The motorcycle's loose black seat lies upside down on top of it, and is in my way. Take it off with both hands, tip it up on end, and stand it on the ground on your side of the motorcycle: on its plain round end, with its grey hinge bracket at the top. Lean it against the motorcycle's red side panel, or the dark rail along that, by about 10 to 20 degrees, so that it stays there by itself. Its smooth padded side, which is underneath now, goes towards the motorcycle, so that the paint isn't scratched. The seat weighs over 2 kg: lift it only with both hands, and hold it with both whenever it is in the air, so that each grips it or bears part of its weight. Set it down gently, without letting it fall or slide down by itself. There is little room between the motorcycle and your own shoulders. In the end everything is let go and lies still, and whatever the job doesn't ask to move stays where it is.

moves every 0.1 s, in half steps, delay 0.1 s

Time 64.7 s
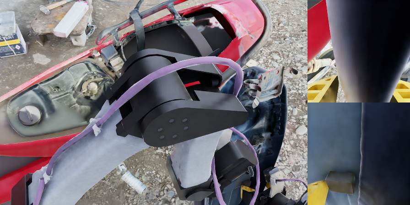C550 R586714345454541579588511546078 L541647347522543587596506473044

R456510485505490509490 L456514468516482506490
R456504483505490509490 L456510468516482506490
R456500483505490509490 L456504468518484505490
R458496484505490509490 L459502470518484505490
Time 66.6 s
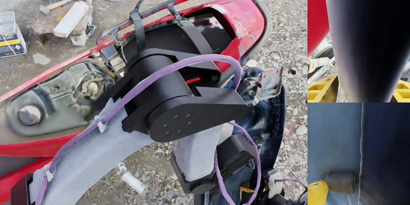C550 R586718345454543578589514544078 L542651350522547585596506472044

R490488503510494497490 L484494471510494497490
R490488503510494497490 L484494471510494497490
R488494508510492499490 L483498469510490497490
R484498511508488500490 L483502467510486499490
R481508520511482501490 L482512465509482502490
R476516525511478503490 L479520460509476504490
R472524526511476503490 L473528454510472506490
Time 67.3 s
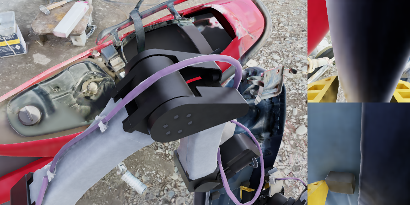C550 R586719347452543577587515546078 L543651351520548586596507474044

R466528520510476506490 L469534448510470506490
R467520507509480504490 L467530447510476506490
R468518505509482502490 L466530445509478504490
R471516506511484501490 L466528445509480504490
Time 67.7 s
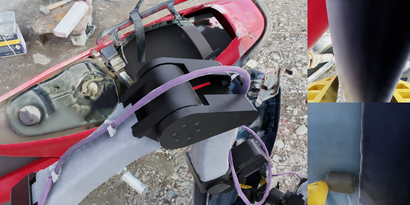C550 R585723351444541572582517554078 L544654351511548587598510483044

R471514508511484501490 L469528446512480505490
R475514507511488501490 L469526448511482503490
R478510504511490501490 L469524448511486503490
R480508503513490501490 L470522450511488503490
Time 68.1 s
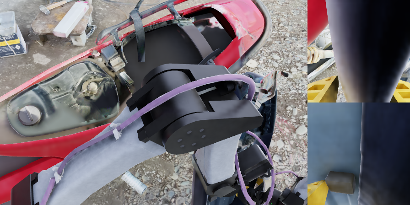C550 R583726352440541569580519558078 L543657350505548588599512488044

R482506503513492501490 L470522452511488501490
R483504505513492503490 L471520454511490501490
R485500506515492502490 L471518454513490501490
R486498508515494502490 L473514454513492501490
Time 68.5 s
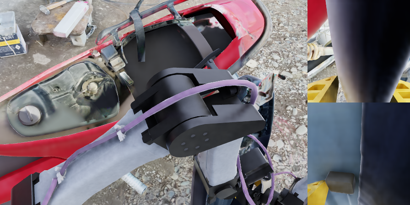C550 R582729352439542568579519559077 L543659349503549587599512489044

R488494508515494502490 L473510455513492501490
R488494508515494502490 L473510454513492501490
R487492506515494502490 L473510454513492501490
R487492506515494500490 L473510454513492501490
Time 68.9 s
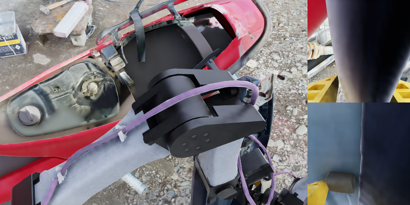C550 R582730352439542567578520559077 L543660349503549587599513490044

R487492506515494500490 L471510454515492500490
R487492506515494500490 L471510454513492501490
R487492506515494500490 L471510454513492501490
R487492506515494500490 L471510454515492500490
R487492506515494500490 L471510454515492500490
R487492506515494500490 L471510454513494501490
R487492506515494500490 L471510454513494501490
R487492506515494500490 L471510454513492501490
R487492506515496500490 L471510454513492501490
R500500500500500500490 L500500500500500500490
hold
L499500496
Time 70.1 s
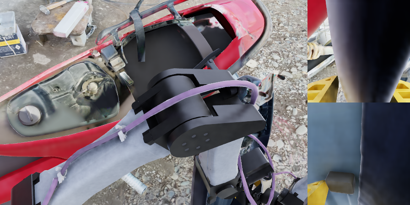C550 R583730352439542567579521558077 L543660351503550586599513489044

R494496500 L492500479
R494492500508496498490 L488498470508496498490
R494492500510496497490 L488498470510494497490
R492492500510496497490 L488498470510494497490
R491492498510496497490 L485498467510496497490
R489490497512496497490 L479498462511496495490
R486490494513496494490 L471500456513496494490
R483488490514498492490 L463502450514496492490
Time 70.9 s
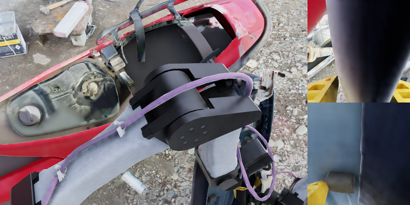C550 R583730352440544567579523557077 L544660353504553585598513487044

R480486489516498489490 L454504444516496489490
R478486487518496489490 L448506440517496487490
R474486488517494487490 L441508437517494487490
R472486489517494485490 L439510436517494485490
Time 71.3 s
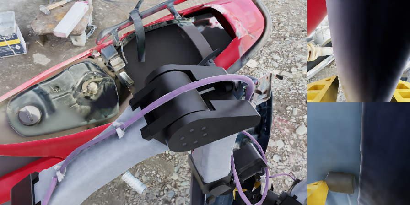C550 R582730350442543569581519556077 L542660351507550586598511486044

R471488491517492485490 L433512437517492485490
R469488494516490483490 L431514438515490486490
R470490496514490484490 L430518442515488486490
R471490500514488482490 L427520445514488484490
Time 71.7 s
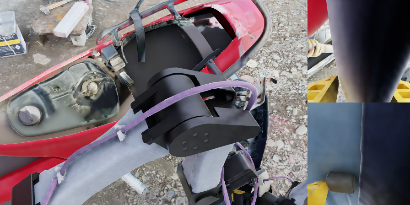C550 R580728349443543570581515556077 L537661347509547588599507486044

R475492501512490484490 L435518451513488486490
R474494503510488485490 L435518453513488488490
R476494504510488485490 L438520457513486488490
R476494504510488483490 L438520457513486488490
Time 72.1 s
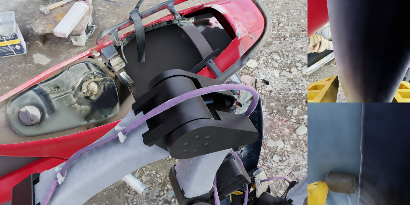C550 R578728348443544570581512558077 L533661345509547588599504488043

R477494506508488483490 L440520456513486488490
R477494506508488483490 L439520459511488489490
R477496508508488483490 L441520460511488489490
R479496508508488483490 L444520461511488489490
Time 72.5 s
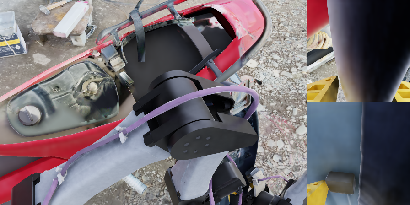C550 R577728349443544569579510560077 L530662344508547588600501490043

R480496510506488484490 L444520463512488491490
R483496507506490484490 L451518464512490491490
R483496507506490484490 L451518464512490491490
R483496507506490486490 L451518464512490491490
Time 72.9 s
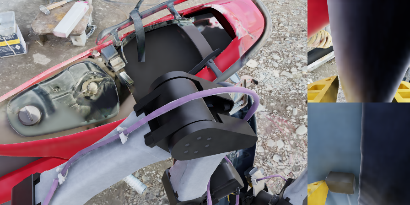C550 R576727349442545568579509561077 L529662344508546588600500491043

R483496507508490485490 L451518464510490491490
R483496507508490485490 L451518464510490491490
R483496507508490485490 L451518464510490491490
R483496507508490485490 L451518464510490491490
R484496509508490485490 L451518464510490491490
R484496509508490485490 L451518464510490491490
R483496507508490485490 L451518464510490491490
R484496509508490485490 L451518464510488491490
R484496509508490485490 L451518464511490493490
R483496507508490485490 L451518464510490491490
R500500500500500500490 L500500500500500500490
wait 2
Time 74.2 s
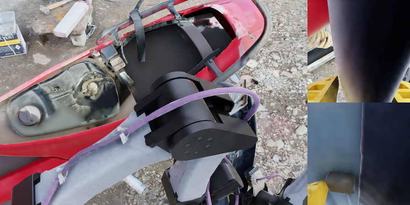C550 R576727349443545568579509560077 L529662344508546588600500491043

R494500502 L507498496
R492498500 L512496492
R492498500 L510496491
R489498499503494497490 L503498489
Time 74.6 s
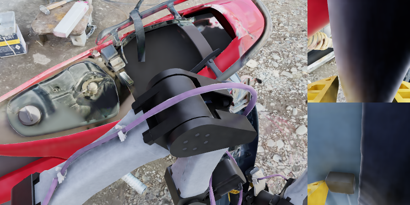C550 R577728349443546568580511559077 L532662346508548588599502490043

R485496498503494497490 L495500481505496495490
R482496497505492496490 L490502478505494495490
R482496497505492496490 L489502476505494495490
R482494497505492496490 L487502477505494495490
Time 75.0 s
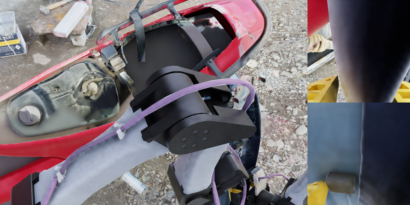C550 R578728349444546569581512558077 L533662347509548587599503489043

R482494497505492496490 L487502475507494494490
R482494497507492496490 L487502475506494492490
R482494497507492496490 L487502475506494492490
R485494498507494496517 L487502475506494492537
R487494499507494496517 L487502475507494494537
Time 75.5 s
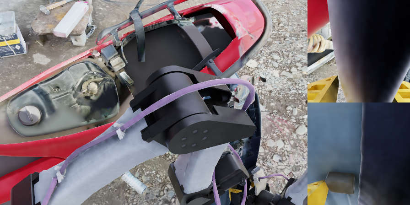C550 R578728350444546569581512558079 L533662347509549587599502488045

R484494496505494496513 L482500474507494494532
R474498480497494505500 L446498492512482507500
R471500471492496510500 L427492507513478511500
R473498464491496511500 L425484512516480514500
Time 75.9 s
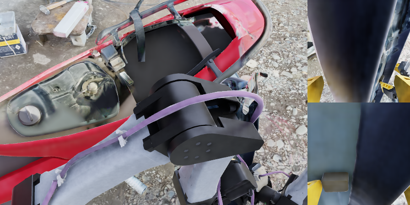C550 R581727353447546571581503559093 L541663340522552582597491480079

R483492459491498511500 L425472508518484514500
R492486455489500511500 L433458506520486511500
R501482450489504513500 L440448500521490509500
R502482448487504514500 L445444494521492509500
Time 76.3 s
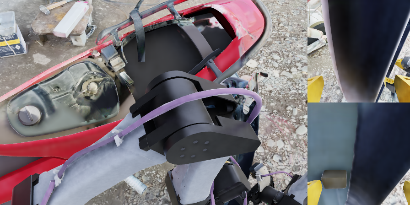C550 R585724354449545573582499557094 L538662337524554580597489478079

R475492430481500522500 L444448493521492509500
R435510406474496532500 L443454495522490511500
R409524396469494540500 L441462506522486513500
R394528402468492542500 L440472516523482515500
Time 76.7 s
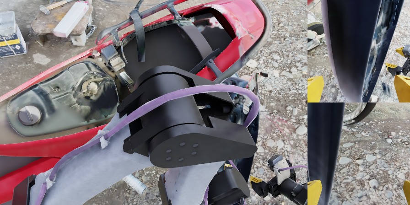C550 R600718358459545579584486552094 L539656332532554578595484472079

R399522412472494541500 L439474519523482515500
R407516420474494540500 L436474517523482516500
R414512422476496540500 L437472513523482516500
R415512424476496540500 L442472514523482515500
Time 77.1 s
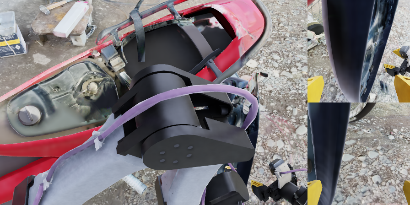C550 R600719355459546579585488551094 L539654330535553577594483469079

R413512424476496540500 L440472516523482515500
R409512423476496542500 L436474517523482515500
R405512425476496542500 L437476519523480515500
R401514426476494542500 L440478523523480515500
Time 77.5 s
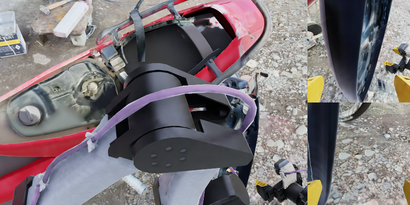C550 R604718354461547579586487550094 L539652327537553576593482467079

R396516429476494542500 L441482528523478515500
R394518432477492544500 L438484531523478516500
R392518432477494544500 L438486531523476516500
R392518432477494544500 L438486531523476516500
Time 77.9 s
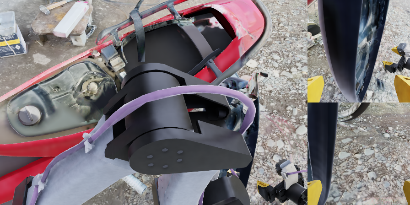C550 R604717353461547579586487550094 L539651326538553576592482466079

R395516433478494541500 L443484532523476515500
R402516438480494539500 L451482532522478513500
R418516450482496534500 L460482528522480511500
R437516459485496529500 L468482525519484509500
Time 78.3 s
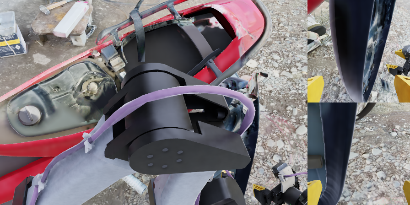C550 R599717350457547577586494551094 L535651327535552578594485468079

R449514466486498525500 L475486521517486508500
R462510473489498520500 L478488517512488507500
R479506485491500513500 L483492513509490504500
R490502494495500505500 L490494509505494503500
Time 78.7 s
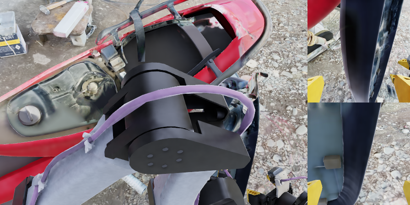C550 R593719346452546574585505552094 L533650329530548582595490472079

L495496505
hold
hold
hold
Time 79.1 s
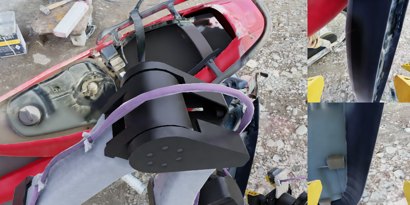C550 R592719345451546574585507552094 L532649330527547584596491474079

hold
hold
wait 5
L508502506497498503488
L514502515495498505488
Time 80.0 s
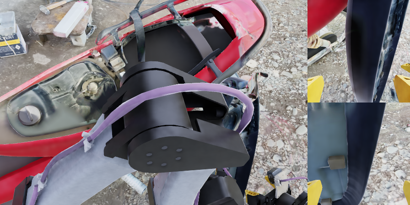C550 R592719345451546574585508552094 L531649330527547584596492474077

L527504530492492508493
L538506539490488509500
L537516544491484513500
L528524540492480515500
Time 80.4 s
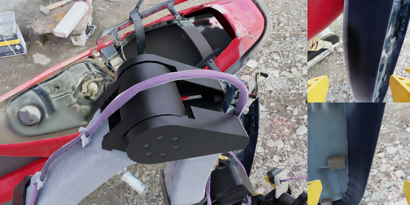C550 R592719345451546574585508552094 L536649336521549585598495479068

L509530525492484515500
L495542520495482518500
L479556516496480524500
L480558518498478523500
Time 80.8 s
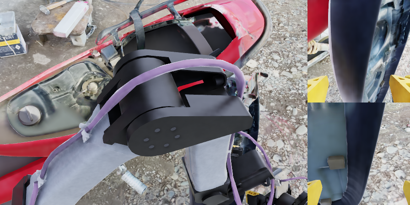C550 R592719345451546574585507552094 L541648341514552585599497486068

L478550517501478520500
L475544515503478518500
L475544513505478517500
L476542511504482515500
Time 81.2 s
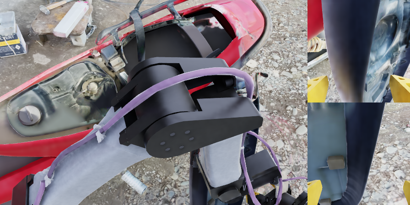C550 R592719345451546574585507552094 L542652343504553585600502494068

L474540509505482517500
L472540510507482517500
L475536507506484515500
L474534503506488513500
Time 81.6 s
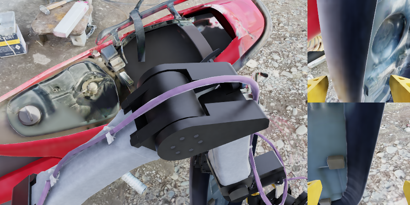C550 R592719345451546574585507552094 L542654345497551586600505500068

L473530501503492512500
L478528502503494510500
L482528501503494510500
L482528501503494510500
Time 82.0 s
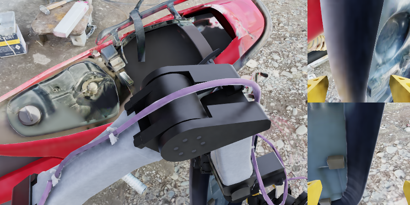C550 R592719345451546574585507552094 L541654345494551586600507503068

L484524500502496508500
L487514499502498506500
L494502502
hold
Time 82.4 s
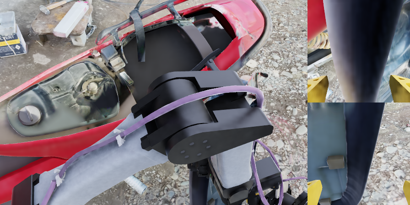C550 R592719345451546574585507552094 L539658345490550586599511505068

hold
hold
hold
hold
L499504502500500500460
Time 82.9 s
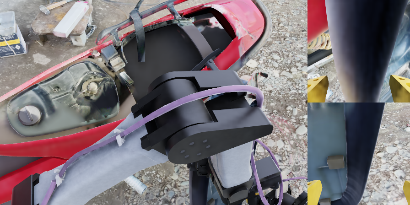C550 R592719345451546574585507552094 L539657345490549587599511505068

L498504507500500500460
L500504506500500500460
L501506504499500498460
L501506504499500498460
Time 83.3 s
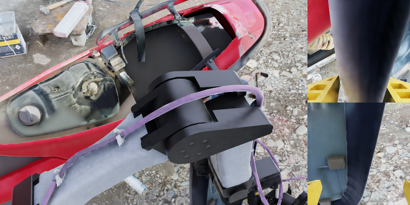C550 R592719345451546574585507552094 L538657345489549587599512505041

L501506504499500498460
L501506504
L501506504
L501506504
L501504504
L501506504
L501504504
L501504504
L501506504
L501506504
L501504504
L501504504
L501504504
L501504504
R503498497 L501506502501504498490
R507496494 L502504499501508498490
R511490487 L500506494505514496490
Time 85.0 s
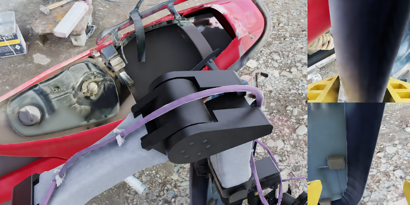C550 R592719345451546574585507552094 L538657345490548587599512505041

R516486481 L499506488505518496490
R522478475 L495508481507524494490
R531472477 L488508472509526493490
R534468480 L475510463508526492490
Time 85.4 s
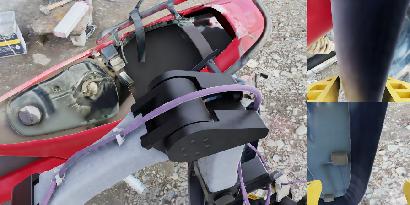C550 R592719341451547574585508552094 L536658346497544590600508500041

R535466484 L470510458509528489490
R527470486 L466512453509524489490
R520476488 L466512451510522491490
R515480494 L468512453508518492490
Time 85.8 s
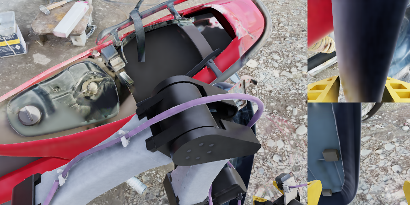C550 R596716339451546574585507552094 L528660343506539592600501493040

R512484499 L471514454507516494490
R515484502 L483510461503516495490
R518486503 L489510468499514496490
R519486503 L489510474497512497490
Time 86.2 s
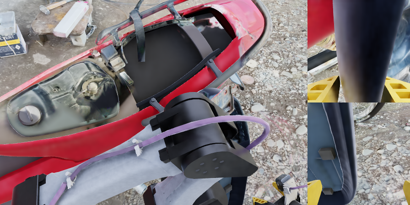C550 R595716338450546573585507553094 L522661339510533594600495492040

R518488503 L489512476495510497490
R511492503 L494510477494510500490
R504498501 L493512483492508500490
R498500499 L491512488491508498490
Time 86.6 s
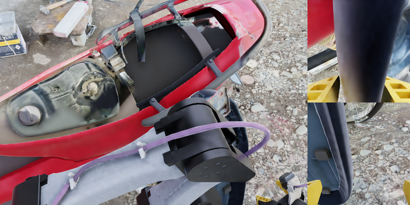C550 R597714338451546574585507553094 L520662339511532594599494491040

L487514491489506499490
L491514490489508499490
L490514494487506499490
L489516497487504497490
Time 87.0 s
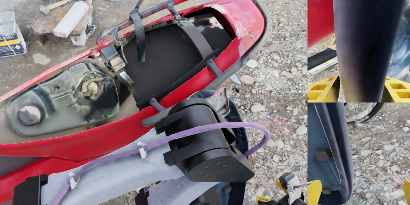C550 R597714338450546573585507553094 L519662339512532594599493490040

L491514496487504499490
L490514494489504499490
L490514494489504499490
L490514494489504499490
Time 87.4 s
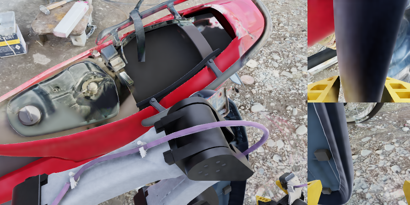C550 R597714338450546573585507553094 L519662339512533594599493490040

L490514494489504499490
L490514494489504499490
L492514494490502501490
L492512494492502500490
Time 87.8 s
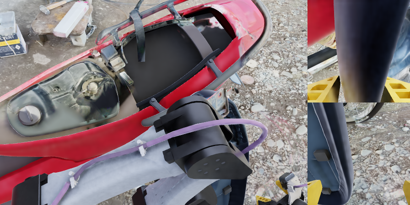C550 R597714338450546573585507553094 L519662339513534593599492489040

L494512493494502502490
L494510493494502502490
L494510493494502502490
L494510493494500502490
L494510493
L494510493
L494510493
L494510493
L494510493
L494510493
L495508497494500502536
L496508499494500502536
L499506502497500503531
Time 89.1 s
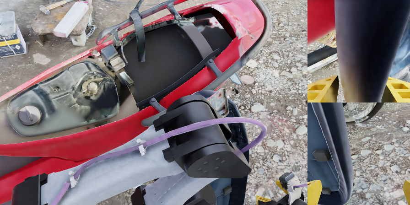C550 R597714338450546573585507553094 L518664339513537592599491489058

L512494505
L519486495506506498500
L519482485506506500500
L519476472508508500500
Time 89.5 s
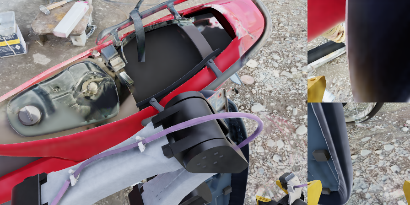C550 R597714338451546573585507553094 L516666339512540591599492490074

L517472462510508497500
L521464455512508497500
L519460457513506494500
L519456472515502494500
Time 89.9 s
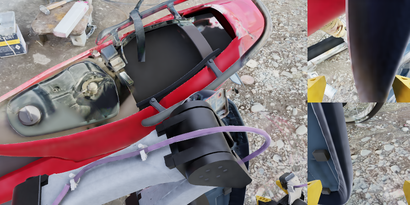C550 R597714338451546574585507553094 L515666333516542589599494486074

L521452478516502491500
L524450483516500491500
L528448482516502489500
L530448481516502489500
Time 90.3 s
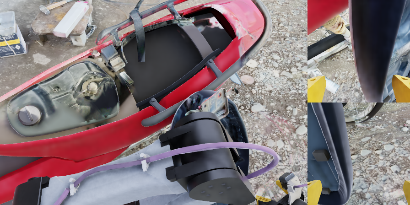C550 R597714338451546573585507553094 L513666329517542589599495484074

L528452488516500489500
L528452488516500491500
L527452486514500492500
L527452484514502492500
